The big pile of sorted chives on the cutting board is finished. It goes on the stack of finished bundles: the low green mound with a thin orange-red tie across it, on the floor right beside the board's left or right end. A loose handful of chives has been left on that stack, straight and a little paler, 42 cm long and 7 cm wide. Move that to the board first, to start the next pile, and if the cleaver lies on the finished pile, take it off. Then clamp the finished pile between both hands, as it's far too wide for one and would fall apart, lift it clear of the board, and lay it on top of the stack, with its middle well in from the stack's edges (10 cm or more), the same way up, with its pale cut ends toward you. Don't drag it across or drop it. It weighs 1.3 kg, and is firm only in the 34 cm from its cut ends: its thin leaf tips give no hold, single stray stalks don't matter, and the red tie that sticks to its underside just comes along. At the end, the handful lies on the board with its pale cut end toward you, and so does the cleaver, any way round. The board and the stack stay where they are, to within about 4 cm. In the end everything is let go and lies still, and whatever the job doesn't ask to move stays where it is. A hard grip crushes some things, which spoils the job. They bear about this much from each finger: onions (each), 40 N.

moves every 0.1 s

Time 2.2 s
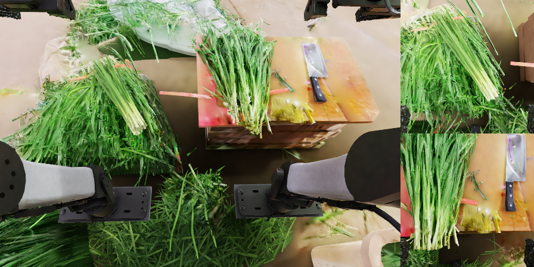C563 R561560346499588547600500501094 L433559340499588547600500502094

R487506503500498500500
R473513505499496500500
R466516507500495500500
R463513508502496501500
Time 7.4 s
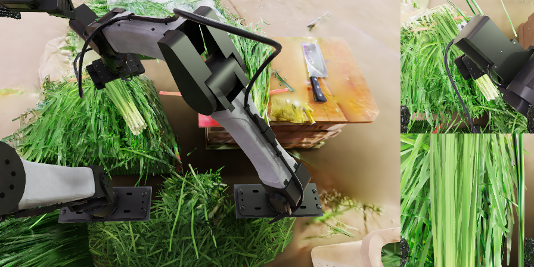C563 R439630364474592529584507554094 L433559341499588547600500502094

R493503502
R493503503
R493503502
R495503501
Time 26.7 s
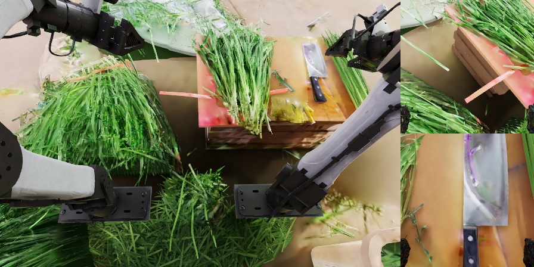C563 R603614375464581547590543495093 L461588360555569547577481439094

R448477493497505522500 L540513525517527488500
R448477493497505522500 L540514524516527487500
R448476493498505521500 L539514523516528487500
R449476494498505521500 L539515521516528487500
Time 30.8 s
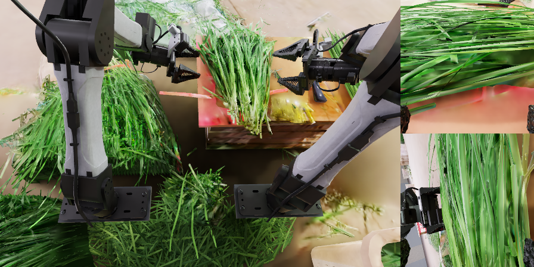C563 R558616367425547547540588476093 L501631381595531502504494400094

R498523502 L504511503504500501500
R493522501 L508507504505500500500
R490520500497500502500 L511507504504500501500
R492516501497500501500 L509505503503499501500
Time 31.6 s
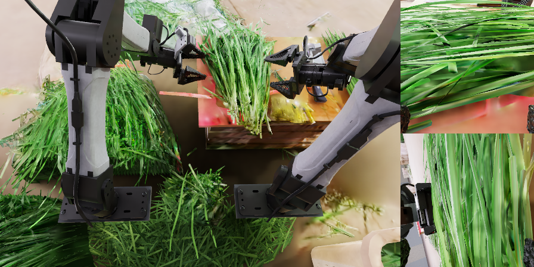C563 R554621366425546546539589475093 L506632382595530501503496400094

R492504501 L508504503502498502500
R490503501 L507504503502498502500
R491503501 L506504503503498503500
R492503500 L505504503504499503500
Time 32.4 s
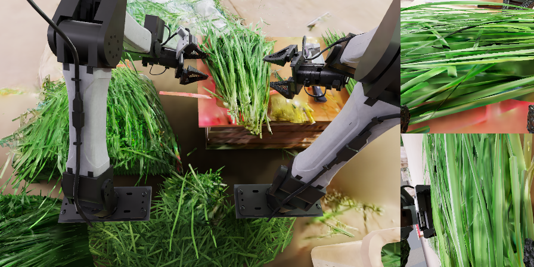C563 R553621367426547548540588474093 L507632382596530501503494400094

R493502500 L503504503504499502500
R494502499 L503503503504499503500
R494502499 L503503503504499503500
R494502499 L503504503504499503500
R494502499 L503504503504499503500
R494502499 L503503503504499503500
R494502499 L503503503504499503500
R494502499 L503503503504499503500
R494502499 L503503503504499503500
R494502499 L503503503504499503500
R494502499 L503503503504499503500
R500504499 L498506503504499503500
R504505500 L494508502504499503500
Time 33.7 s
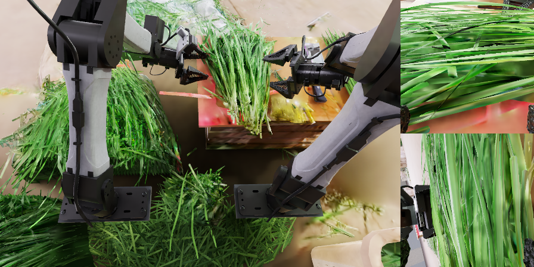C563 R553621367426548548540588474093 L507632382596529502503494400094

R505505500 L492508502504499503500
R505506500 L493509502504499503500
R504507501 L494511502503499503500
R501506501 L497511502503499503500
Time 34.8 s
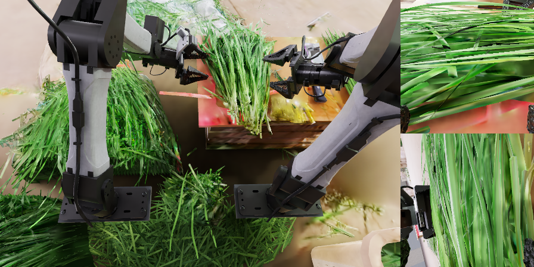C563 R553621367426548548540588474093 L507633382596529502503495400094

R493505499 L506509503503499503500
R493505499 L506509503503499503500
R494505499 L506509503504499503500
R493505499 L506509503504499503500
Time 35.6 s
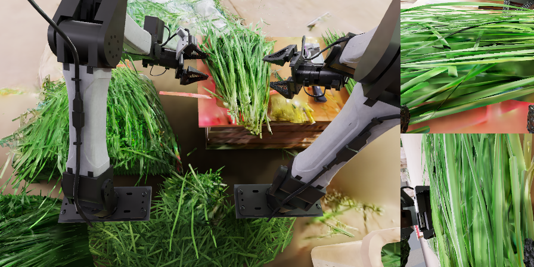C563 R553621367427548548540588474093 L507633382596528502504494400094

R493505499 L506509503504499504500
R493505499 L506509503504499504500
R493505499 L506508503504499504500
R504505499 L494508502504500504500
R513505499 L485508502504500504500
R516505500 L482508502503499504500
R516507501 L482510502502499504500
R514509500 L484511501500499503500
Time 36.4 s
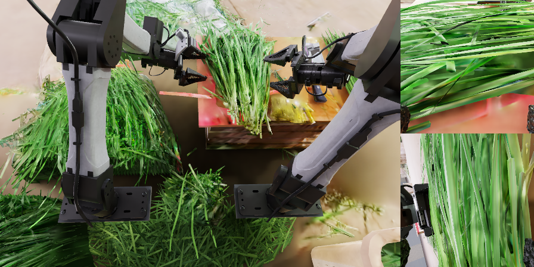C563 R554622367425548546541588475093 L506633382595530502503499400094

R512507500 L488509502
R509506500 L490506503
R505505500 L494500504
R502504500 L498498505
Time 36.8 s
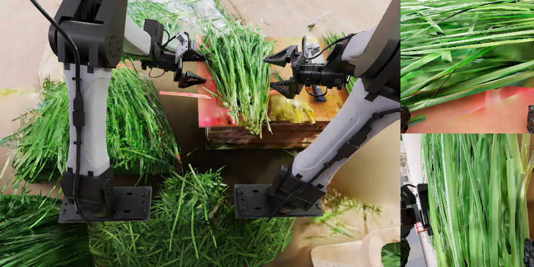C563 R554622367425547545541588476093 L506636381595531502502499400094

R503505500 L498499504
R500504499 L499498505
R497503499 L502498505
R496502499 L503498504
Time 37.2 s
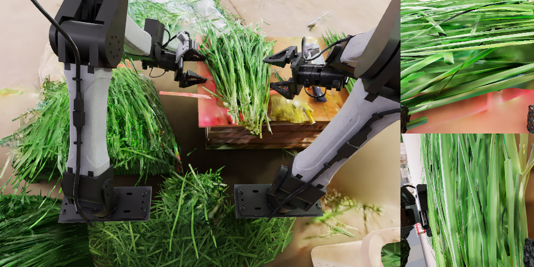C563 R554623367425547547540588476093 L507636381595532502503499400094

R494501499 L504498504
R492501499 L507497504
R491501498 L509497504
R492501498 L509497504
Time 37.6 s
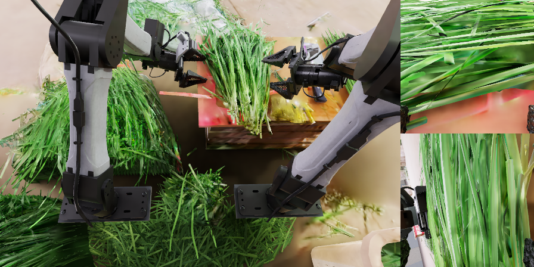C563 R553623367426548548542588476093 L507636381595531502503499400094

R492500498498500503500 L509497504
R492500498498499503500 L508497504
R492500498498499503500 L508497504
R492500497498498503500 L508497504
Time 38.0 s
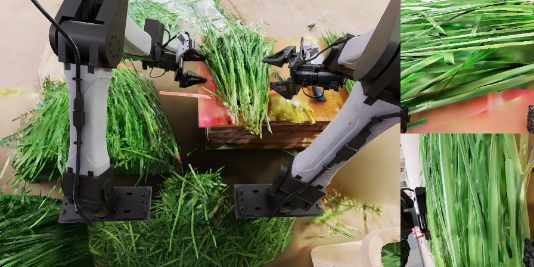C563 R553623367427549548542587475093 L507636381595531503503499400094

R492500497499498503500 L509497504
R492500497499498503500 L508497504
R492500497499498503500 L508497504
R492500497499498503500 L508497504
R492500497499498503500 L508497504
R492500497499498503500 L508497504
R492500497499498503500 L508497504
R492500497499498503500 L508497504
R487492498500496509500 L513492495499502498500
R482484498501493515500 L517486487499506495500
R479475499504492517500 L521476485501509491500
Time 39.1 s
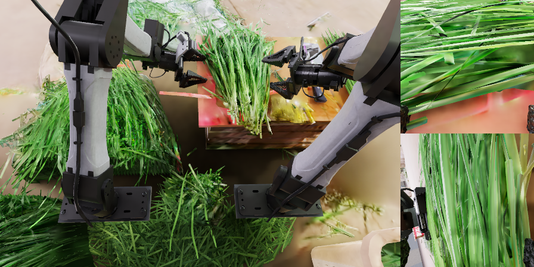C563 R553623367427549548542587475093 L507636381595531503503499400094

R476467501507491520500 L525465484503512488500
R476465501508491521500 L525463484504512488500
R477463502508491521500 L525460485504512487500
R473456501510490523500 L519453485505512486500
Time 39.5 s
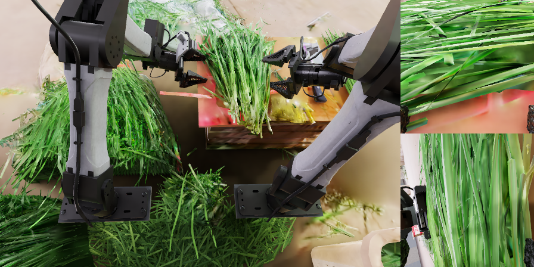C563 R553622368427549547543587477094 L507635381595530503503500400094

R469449500511488526500 L512447486504511486500
R464447497511486530500 L504443486504510487500
R459444495512485534500 L497438486503510486500
R451439496513482534500 L488435487502508487500
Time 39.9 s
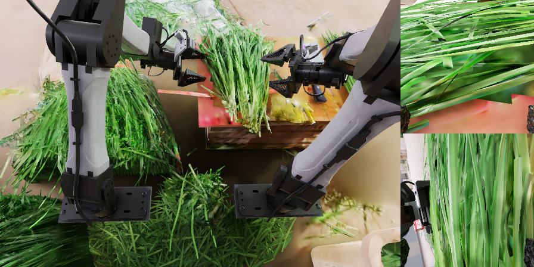C563 R551620366423546544541589480094 L505633382595530503503502400094

R455442498513485532500 L493438487501508487500
R454438501514484530500 L490437486500508487500
R451442502513483528500 L487441485499507488500
R444444503512481526500 L480444484497506489500
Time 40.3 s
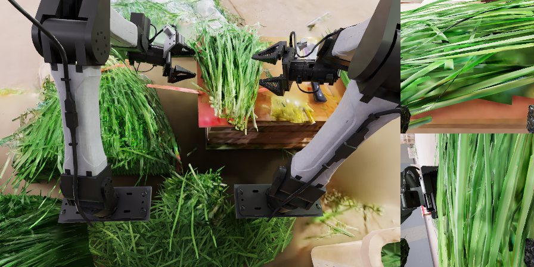C563 R542617365416541536538591485094 L496631383595532506505504400094

R441450504512481525500 L477450483495504489500
R443457502511481525500 L478455482494503490500
R451467502509484524500 L487463481493503490500
R457476502509486524500 L494471480492504490500
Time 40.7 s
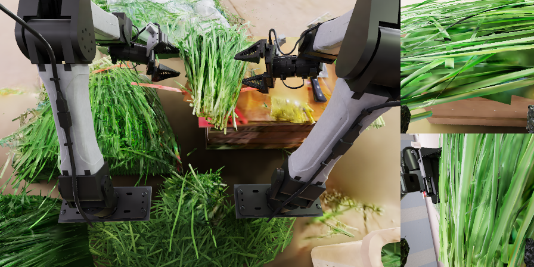C563 R530617364411538523537592488094 L483631384593537509508506400094

R466481504510489522500 L503480479491504489500
R472483506510491521500 L509488478490504488500
R478478506511493521500 L514488477487504487500
R485479508509496517500 L514489476486504488500
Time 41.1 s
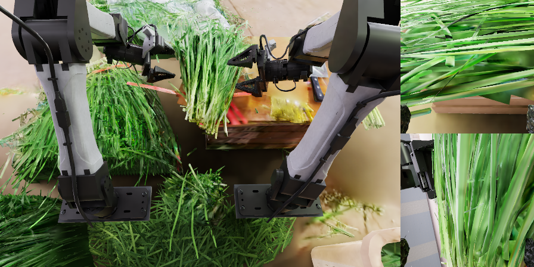C563 R527621363409538519536592488094 L480632384591540510507510401094

R489482508509498514500 L512493477486503491500
R491485509508498513500 L511495477486503492500
R492488508508498510500 L508498478486502494500
R493491508508498508500 L506501478486502495500
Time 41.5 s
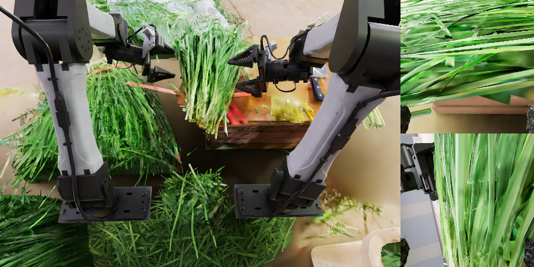C563 R527621364409536520534593486094 L480632384591540510507510401094

R494493508508498507500 L505503479486501496500
R495496508508498505500 L503505480486501497500
R497498508508498504500 L501507480486501498500
R498500508507499502500 L499509481487500499500
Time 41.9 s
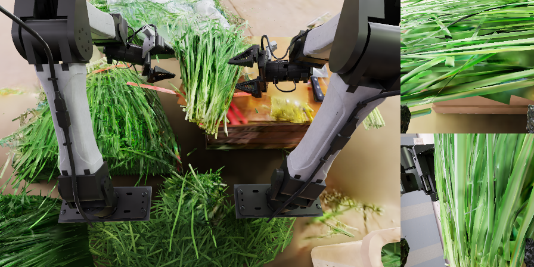C563 R527621364409536521533593485094 L480632384591540510507510401094

R498501508507499502500 L498510481487500499500
R498501508507499502500 L499510481487500499500
R498501507508498502500 L499509481487500499500
R498501507508498502500 L499509481487500499500
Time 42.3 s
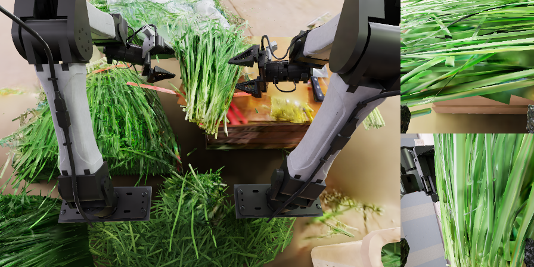C563 R527621364409536521533593484094 L480632384591540510507510401094

R498501507508498501500 L499509481487500499500
R498501507508498501500 L499510481487500499500
R498501507508498501500 L499509481487500499500
R498501507508498502500 L500508482488500499500
R498501507508498502500 L501505485490501499500
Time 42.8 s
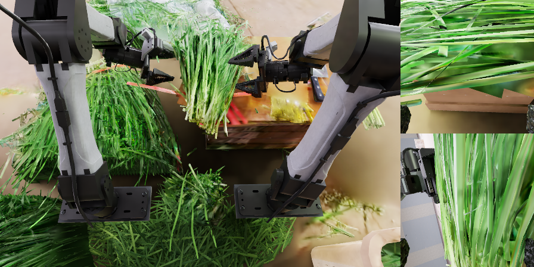C563 R527621364409536521533593484094 L479635382591541509508504400094

R498501507508498501500 L502502488492501499500
R498501507508498501500 L503499491495501499500
R498501507508498502500 L503498494497501499500
R498501507508498502500 L503497496
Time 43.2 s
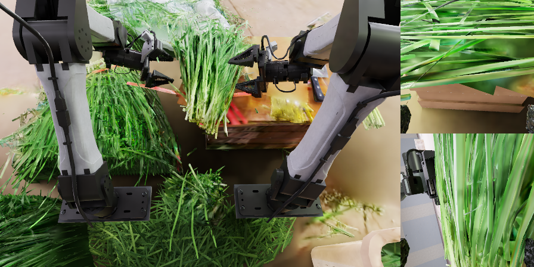C563 R527621364409536521533593484094 L479636380591541507508500400093

R498501507508498501500 L503497496
R498501507508498501500 L503497496
R498501507508498502500 L503497496
R498501507508498502500 L503497496
R498501507508498501500 L503497497
R498501507508498501500 L503497497
R498501507508498502500 L503497497
R498501507508498502500 L503497497
R498501507508498501500 L503497497
R498501507508498501500 L501494505499500497500
R498501507508498502500 L499491512499499495500
R498501507508498502500 L497487520500498493500
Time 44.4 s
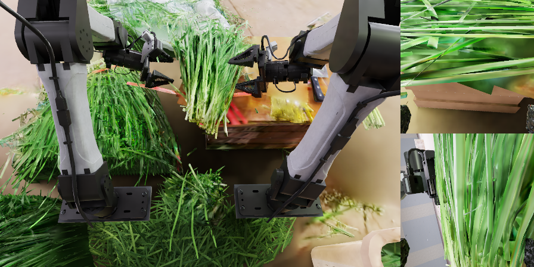C563 R527621364409536521533593484094 L479636380591540505508495400093

R498501507508498501500 L495483527503498491500
R498501507508498501500 L493479535507497490500
R498501507508498502500 L491474542511496490500
R498501507508498502500 L491472541494488490500
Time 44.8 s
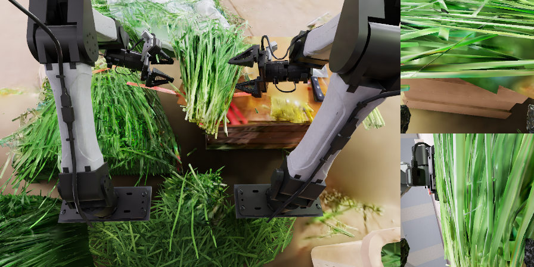C563 R527621364409536521533593484094 L479638382593536502509484402094

R498501507508498502500 L492471536474482491500
R498501507508498501500 L491474529454476491500
R498501507508498501500 L493473529444473490500
R498501507508498502500 L495469529440471489500
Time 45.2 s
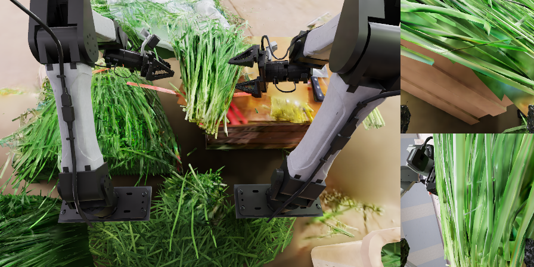C563 R527621364409536521533593484094 L477640383593537503527439425094

R498501507508498502500 L497467529438471489500
R498501507508498502500 L499466529437471488500
R498501507508498502500 L498468529438471490500
R498501507508498501500 L505472529459479493500
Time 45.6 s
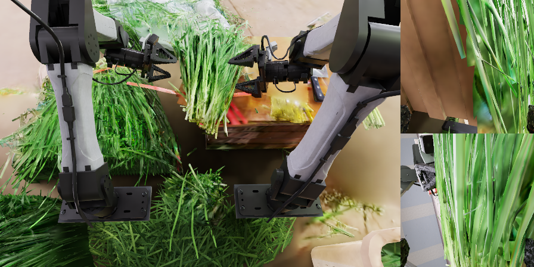C563 R527621364409536521533593484094 L479638382594534502533407485094

R498501507508498501500 L514474529480485495500
R498501507508498502500 L523474530499491496500
R498501507508498502500 L525471530508494497500
R498501507508498502500 L517464536516496498500
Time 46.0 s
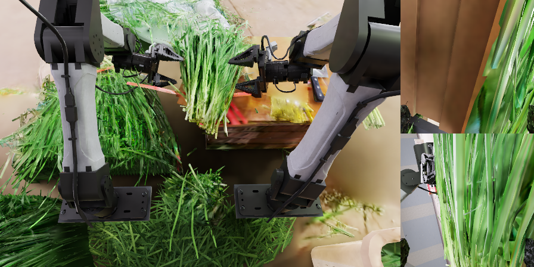C563 R527621364409536521533593484094 L484640381595530502529407522094

R498501507508498501500 L520465536520498501500
R498501507508498501500 L518467533520498501500
R498501507508498502500 L515469530520498501500
R498501507508498502500 L512473529520498502495
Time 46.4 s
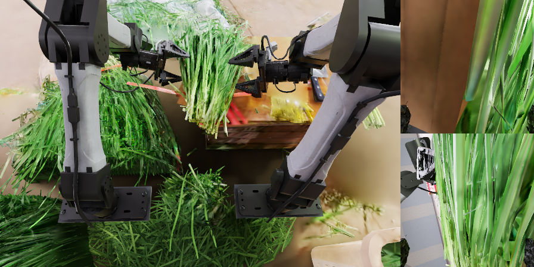C563 R527621364409536521533593484094 L490638384596529503528406521093

R498500507508498502500 L511476528520498502495
R498501507508498502500 L507479527519498502491
R498501507508498501500 L504482526519498503491
R498500507508498501500 L503482526519499504491
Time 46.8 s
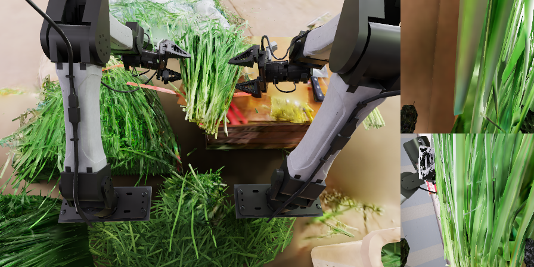C563 R527621364409536521533593484094 L491638384596527503526405520082

R498501507508498502500 L501486525518498505491
R498500507508498502500 L499490525517498505491
R498501507508498501500 L498491524517498505491
R498500507508498502500 L498492524516498506491
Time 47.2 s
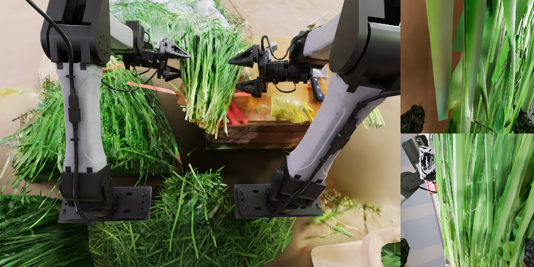C563 R527621364409536521533593484094 L492636385597525503524404518070

R498500507508498502500 L498493523516497506491
R498500507508498502500 L497494523516497507491
R498501508508498501500 L497496523515497507491
R498500507508498502500 L496497522514496508491
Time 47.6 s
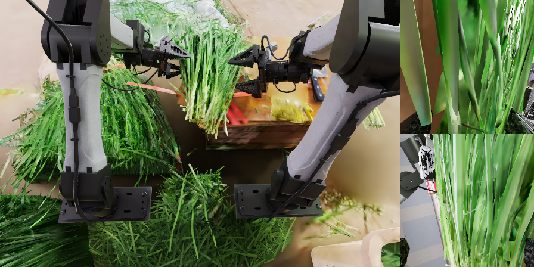C563 R527622364409536521533593484094 L493635385597522503522404515057

R498500507508498502500 L496498522514496509491
R498500507508498502500 L495499521513496509491
R498500508507498502500 L495500521513496509491
R498499508507498502500 L495499521513496509491
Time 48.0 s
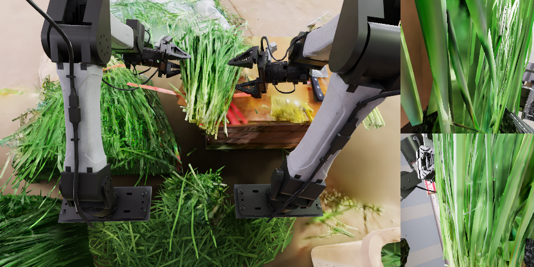C563 R527622364409536521534593485094 L493635385597523503522404515051

R498497508507498502500 L495499520512496508491
R498497508507498502500 L495499520512496508495
R498497508507498503500 L495498520512496508491
R498497508507498503500 L496498520512496508495
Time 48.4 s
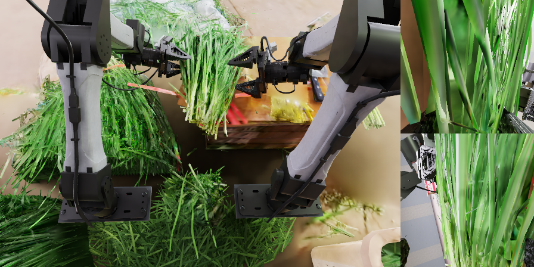C563 R527622364409536521534593485094 L493635385597523503523404515049

R498497508507498503500 L495498520512496508495
R498497508507498503500 L496498519512497507495
R498497508507498503500 L496498519512497507506
R498497508507498503500 L496497520512497507500
R498497508507498503500 L496497520512497507500
R498497508507498503500 L496497520512497507500
R498497508507498503500 L495497520512497507500
R498497508507498503500 L496497520512497507500
R498497508507498502500 L496497520512497507500
R498497508507498503500 L496497519512497507500
R498497508507498503500 L496497519512497507500
R498497508507498503500 L496497520512497507500
R498497508507498503500 L496497520512497507500
R498497508507498503500 L496497520512497507500
R489486504509496506500 L492492519512497507500
R479474500512494510500 L488486519512497507500
R479473500512494510500 L488486519512497507500
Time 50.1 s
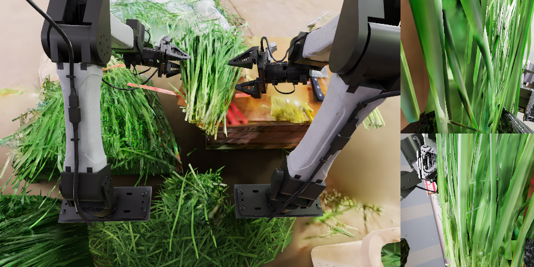C563 R526622364409536522534593487094 L492636386597524504524404514048

R469470499512493510500 L480485519512497507500
R462466498511492511500 L474484516510497506500
R461465498510492511500 L470487512506497504500
R464464499508493511500 L469491506502498502500
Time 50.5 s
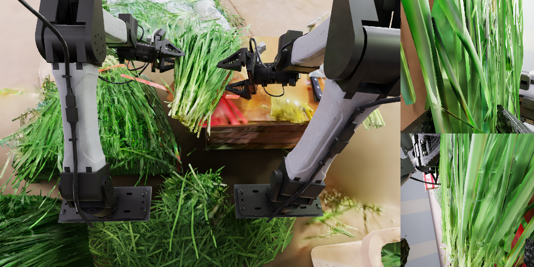C563 R518622362408535519534594491094 L486636391594532509532405502047

R485471506506498508500 L477495501498499497500
R503479512505502505500 L486498498496499492506
R511484512504503504500 L491498497495499490500
R518496511501505500500 L493501496495499489500
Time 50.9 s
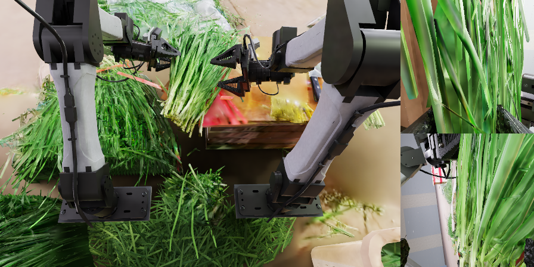C563 R514618361406529517529596494094 L483636391594533510533406500046

R522501512500506498500 L493503497495499488500
R525504512499506497500 L493505497495499488506
R526507511498506496500 L493507497495499489500
R523509508497505496500 L493507497495499491506
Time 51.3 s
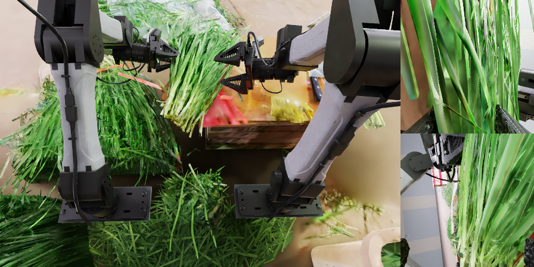C563 R516617363406529519529596496094 L483636391596528509528404500043

R521512506496505497500 L492509497495499491500
R522513505496505497500 L492511497495499491500
R524513506497505497500 L492513497495499491506
R524511506497504497500 L492514497496499492500
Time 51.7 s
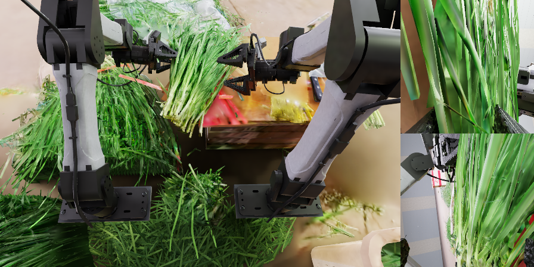C563 R519618363407530520529595495094 L483637391597522509523403500042

R521510506497504497500 L492513497496499494500
R518508504497504498500 L492513497496498495500
R515508503496504498500 L492512497496498496506
R515508504496504498500 L492512497496498497500
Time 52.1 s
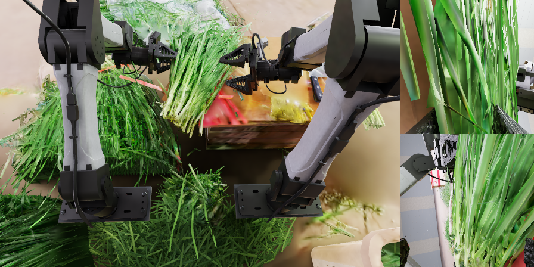C563 R520619363407530520530595496094 L483637391598520508520402500041

R515508504496504498500 L492512497496498497500
R515508504496504498500 L492513498496498497500
R513507503497503498500 L493512497496499498500
R508505502498502498500 L493511497496498500500
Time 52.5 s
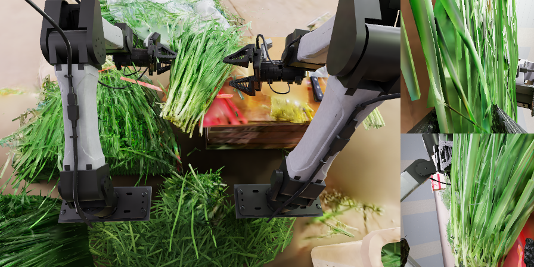C563 R523620364407531522530595493094 L483637391598516508516401500040

R503504501 L494510497496498501500
R501503500 L494509497496498502500
R501502500 L494509497496498502500
L494509497496499503500
